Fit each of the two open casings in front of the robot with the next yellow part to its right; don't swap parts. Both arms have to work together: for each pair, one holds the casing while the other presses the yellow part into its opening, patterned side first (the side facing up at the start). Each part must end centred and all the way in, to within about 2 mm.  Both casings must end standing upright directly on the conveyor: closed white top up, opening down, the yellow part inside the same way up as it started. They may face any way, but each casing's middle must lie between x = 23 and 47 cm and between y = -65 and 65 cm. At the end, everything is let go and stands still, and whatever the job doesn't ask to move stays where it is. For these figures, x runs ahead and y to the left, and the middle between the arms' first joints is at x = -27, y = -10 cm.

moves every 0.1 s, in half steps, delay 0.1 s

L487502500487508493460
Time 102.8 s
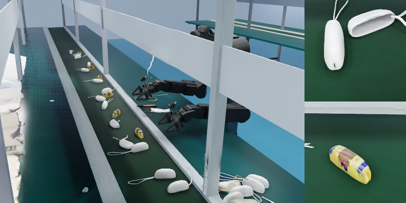C520 R471671750412535468466500594099e581671800 L512677641414538468465500594099e628671672

R497498501 L475506500475516487460
R497498501 L463510496469520485460
L458508492467520484466
L457512496470520483482
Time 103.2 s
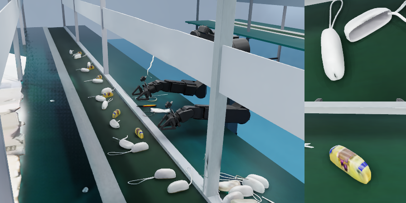C520 R471671750412535468466500594099e581671800 L507677641413539469475519595042e625670665

L455514495470520483494
L452514492467520484500
L452514492468520482500
L453516490470518483500
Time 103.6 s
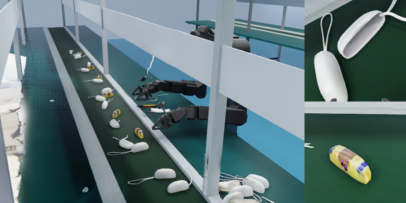C520 R471671750412535468466500594099e581671800 L498679640413541472491543590030e617667655

L451514489469518485500
L453518490468518482500
L453518488468518482500
L456518487468518482500
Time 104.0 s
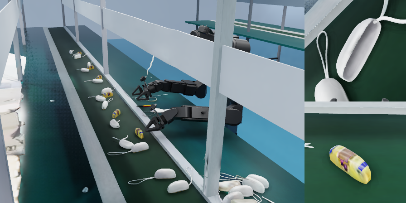C520 R471671750412535468466500594099e581671800 L488680640414544474508562578030e608663646

L460516486470516483500
L477514488481510487500
L481512489484508490500
L482514490481510489500
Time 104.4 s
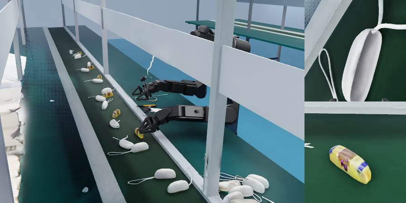C520 R471671750412535468466500594099e581671800 L481682639415546475521574564030e599659640

L481512489481508489500
L484506486486506493500
L489510488488506492500
L490512486484506490500
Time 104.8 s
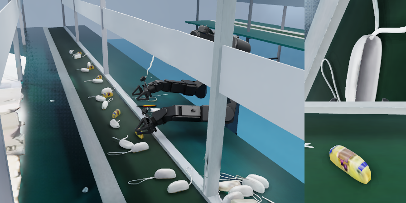C520 R471671750412535468466500594099e581671800 L478683639415547476528579555030e595656638

L488510487482508490500
L488508487482508490500
L492506487487504493500
L498504487493500495500
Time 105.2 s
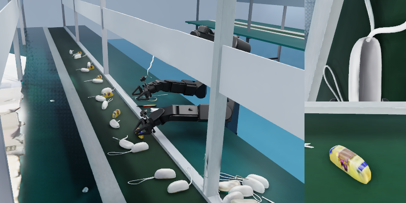C520 R471671750412535468466500594099e581671800 L475684638416549476535582544030e592654636

L501506490
L501504490
L501502490
L501502490
L501500492
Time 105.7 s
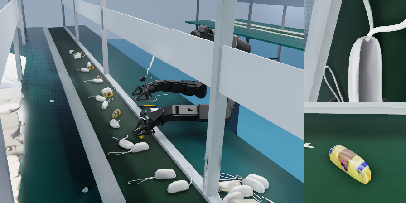C520 R471671750412535468466500594099e581671800 L475685638416549476536583543030e591653635

L500502494
hold
hold
hold
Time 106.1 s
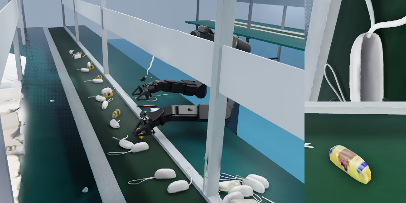C520 R471671750412535468466500594099e581671800 L475685637417550475536583543030e590652635

hold
L475510500
L453518501
L446522504
L453522524
L467526520
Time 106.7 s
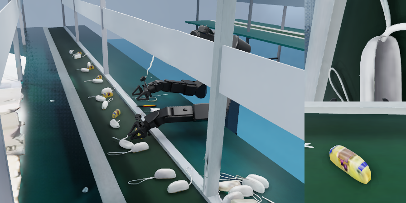C520 R471671750412535468466500594099e581671800 L468687633417549473536584541030e584651636

L475522510
L476516507
L478512515
L480510521
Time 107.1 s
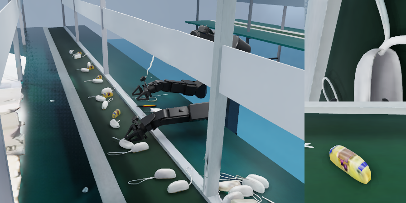C520 R471671750412535468466500594099e581671800 L464690632418550473537583541030e579649637

L482510521
L481510519
L480508516
L483508519
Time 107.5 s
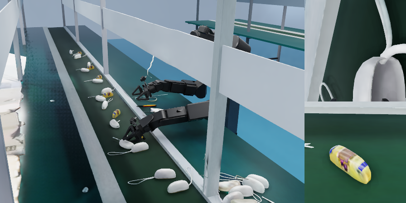C520 R471671750412535468466500594099e581671800 L461692631418550473537583541030e576649638

L488504521
L491502525
L491500525
L491500525
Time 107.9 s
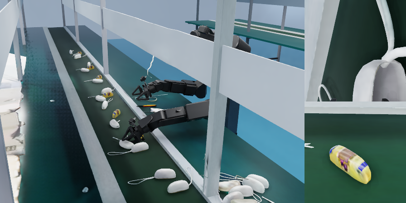C520 R471671750412535468466500594099e581671800 L461693631418550473537583542030e575648639

L491500525
L493500519
L497500508
hold
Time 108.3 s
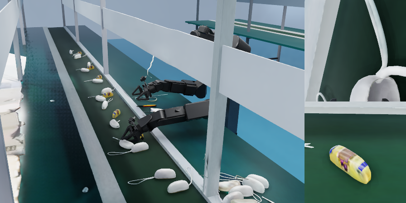C520 R471671750412535468466500594099e581671800 L460693634417550474537583542030e574649640

hold
hold
R502494494503492510460 L499500504502500501495
R502488488505482521460 L497500508502500501495
R506496489511480523474 L497500508500500500479
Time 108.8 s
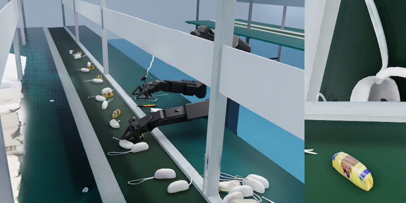C520 R471668749411529465462498593075e581671801 L460692634417550474537583542026e574649640

R510512491512482519494 L497500508500500500482
R515518482511480517500 L499498504500500500487
R515516482513480517500 L502502505501500498494
R512512483512480519500 L504502506
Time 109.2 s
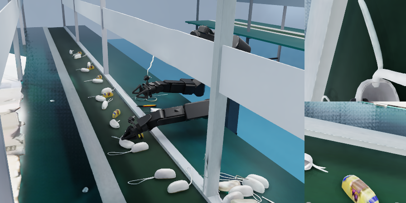C520 R472665745413514453451485586057e579669808 L459691634417549474536583542004e574648640

R513514481510480518500 L502496505
R513516481512480519500 L503476503
R512512479512480519500 L507456505
R510508478512480519500 L507442509515510505498
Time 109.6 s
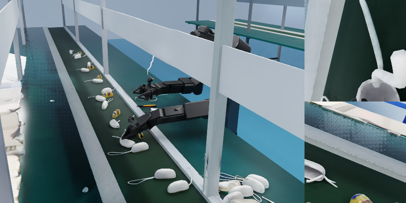C520 R474665741419503442443470577057e576667814 L459690636418551474538583542003e574648640

R508506477512480521500 L511444510529518508498
R504500476509480522500 L525452496527514507498
R501496473509480522500 L532458507528514505498
R501496473511480523500 L534464529530516506498
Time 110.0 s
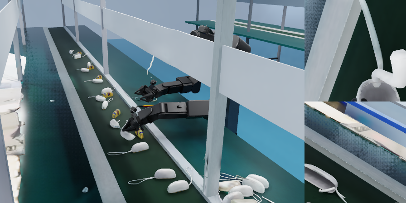C520 R477664736429494430439456566057e572665818 L460681643415552496542573553002e577648636

R504498472511480523500 L532462535530516506498
R503498473511480523500 L534464535530518506498
R503498473509480522500 L535464533528518505498
R501498473509480522500 L539468535528516505498
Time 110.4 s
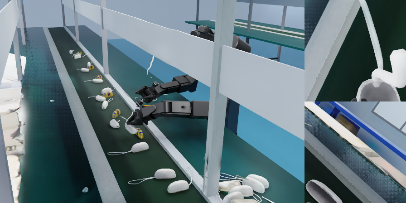C520 R479663730442487420439442554057e565663820 L466675654415548521549560563002e582649635

R503500473511480523500 L539468539530516506498
R503498473510482525500 L540472544528516504498
R502498475508482524500 L539474541528516504498
R503500473509480522500 L537472545530518506498
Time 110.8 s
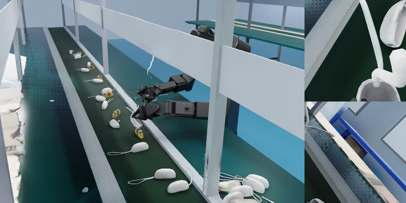C520 R482661724457482411443429541057e558661820 L472670666418538543557545568002e587652635

R501500473511480523500 L535478546528516504498
R500498475511482523500 L532480547530516504498
R500498475510482525500 L532480547532518505498
R502500475510480525500 L528482552533518503498
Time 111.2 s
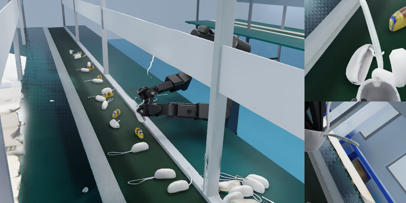C520 R484660718474482405452418529057e551659819 L479665677425524561566532568002e589653636

R500500477509482522500 L523488550533518503498
R499500478509482522500 L518498545534518501498
R501502479511482523500 L515506537530516498498
R496502488507490515500 L508508520518508498498
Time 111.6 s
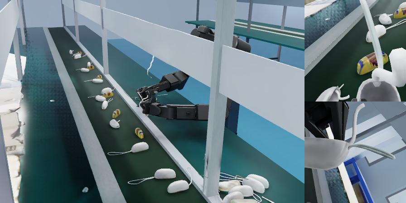C520 R486660713491483402463409519057e544657817 L483661687434505575575518564002e588655639

R496500488507488515500 L502506507535502461498
R502504482510482520500 L501502498559500428498
R498498480508482524500 L492514493561494422498
R496498482508482524500 L504528495559496421498
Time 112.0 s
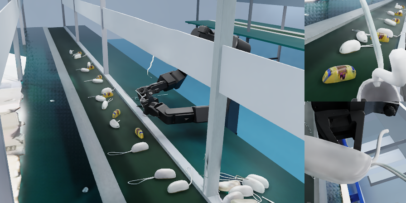C520 R487659710504487401475404511057e538654815 L483658689437500578574470560002e587657644

R496506488508490513500 L512528502534500452498
R495504490507492511500 L512514513528502461498
R502504488507486515500 L504494506544500448498
R496500486507488517500 L509492512539502454498
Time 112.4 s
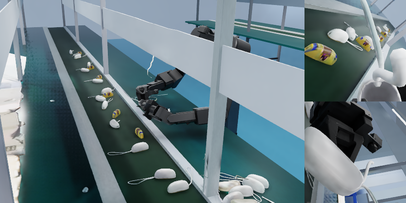C520 R488659707515493401485401505057e533652813 L483663687435503576547423543002e590660647

R495498485506488519500 L511488512544500452498
R500502487508484520500 L508488507555500441498
R498504489506488513500 L508484503540500459498
R493500491502496505500 L504482501515498488499
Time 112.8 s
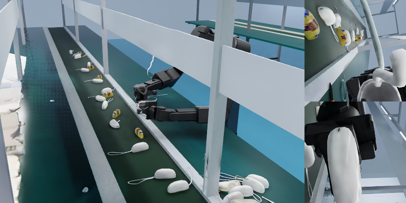C520 R489659706526499403498400500057e528649811 L483664689437504577509401512002e592662651

R496504494 L504486499
R500504494 L506492500
R499502496 L506494500
R500500494 L506494500
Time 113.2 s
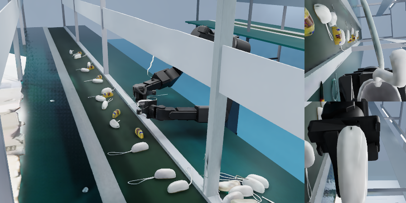C520 R488659705526500404499400500057e527649810 L483663689437503577506401509002e592663651

R498500495 L504496499
hold
hold
hold
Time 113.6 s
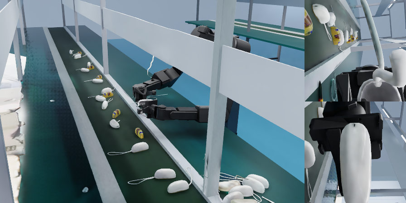C520 R488659705527500404499400499057e526649809 L484662689436502577507401509002e593663652

hold
R511498474499492504500
R518498455498486506500
R520494448497486503500
R514498460499494502500
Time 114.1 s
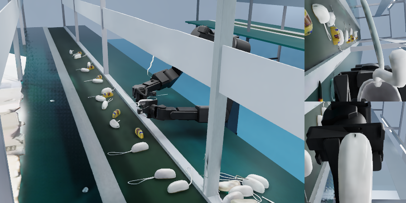C520 R491659699533500406502400501057e525649805 L484662689436502577507401509002e593663652

R507504473
R508502477
R507500479
R505498485
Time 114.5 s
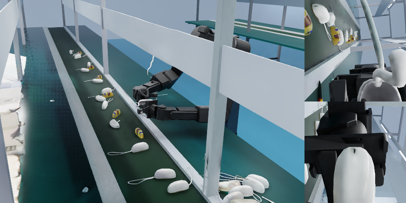C520 R493659693535500406503400501057e523649800 L484662689436502577507401508002e593663652

R504500489
R504500489
R505500485
R504500489
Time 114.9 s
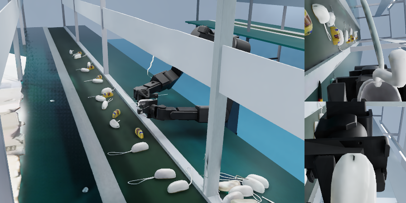C520 R494659691535500406503400501057e523650799 L484662689436502577507401508002e593663652

R503500492
R500500494
R501500496501500498460
R501500496499500497460
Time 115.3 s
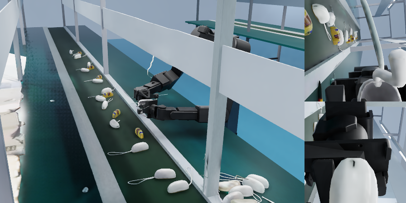C520 R495659689535500406502400501050e523650798 L484662689436502577507401508002e593663652

R500500500498500499473
R500500500500500500487
R498500499501502498488
R500500500500500500488
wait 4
L499500502500500500514
L500500500500500500514
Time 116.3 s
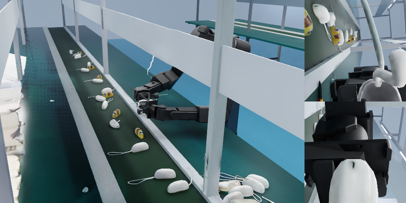C520 R495659689535500406502400501030e523650797 L484662689436502577507401508003e593663652

L499500502500502500511
hold
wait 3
L505502485
L512500470
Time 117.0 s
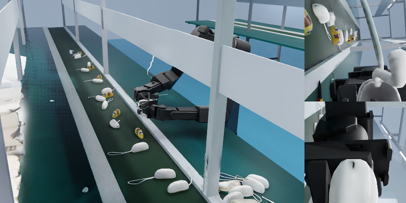C520 R495659689535500406502400501030e523650797 L484662689437502578507401508014e593663652

R492494512488510498490 L519502445
R484488522475520498490 L525504428
R482482521470526494490 L520516431485500507540
R487484514471526492490 L513522451473508516540
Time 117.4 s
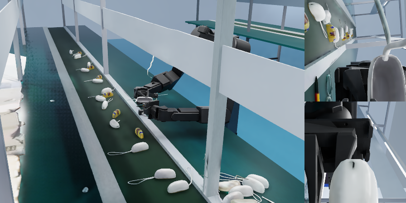C520 R491655690527490404505401512030e525652798 L487660683438499579510401507022e594662649

R488470498470522494490 L501534462471512515525
R486462493470522496490 L496530456471510517507
R488468492468524495490 L493528453469510517500
R490482492469524491490 L498532453471512515500
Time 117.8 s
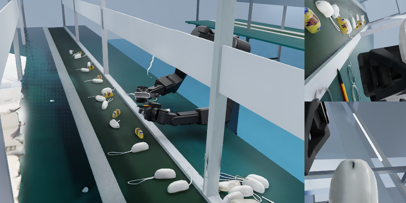C520 R487646690511469406509406532030e531657795 L489663678445504584528407523053e592659645

R497502497484514490490 L496536450471510515500
R501512503496504492490 L497536448469508515500
R499510508 L499536449469510515500
R499512508 L498534446471510515500
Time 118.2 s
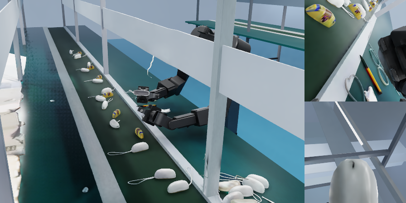C520 R487644687503459409509409541030e535660790 L489667673453512587546419536054e586655640

R499512508 L496534444471510515500e462452457
R499512510 L498536444469510515500e462448457
R502510507 L502542439468510512500
R501506504 L500534441472508513500
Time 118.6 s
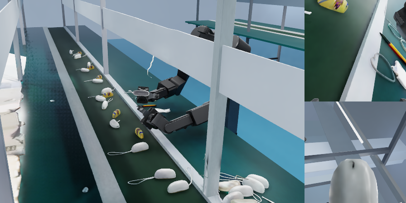C520 R487645688502459409508409541030e535660790 L489672667460522589563436544054e578647635

L498536446472508513500
L496528450475508517500
L493524449478506515500
L487512459485506518500
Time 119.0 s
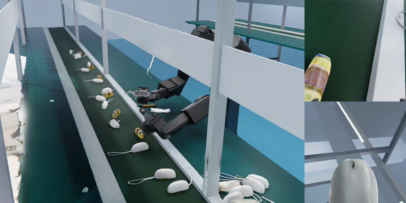C520 R487645688501459409508409541030e536660790 L491681659467539586576457549054e570638632

L487500459485508524500e461406453
L503514442466516520500e471416456
L511508445472512513500
L505504468479510512500
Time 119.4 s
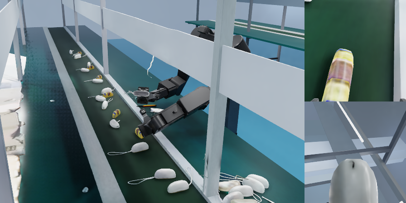C520 R487645688501458409508409541030e536660790 L488683655466542584584474548054e562626627

L502510477481508512500
L504510476482510510500
L504504470484506509500
L504504472482506510500
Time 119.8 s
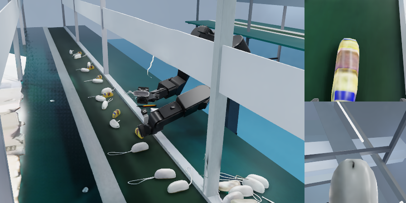C520 R487645689501459409508409541030e536660790 L488686654467548582589485544054e562624626

L500504475481508517500
L505514479478510514500e513486481
L506508483487504506500e508486484
L513504481492502499500
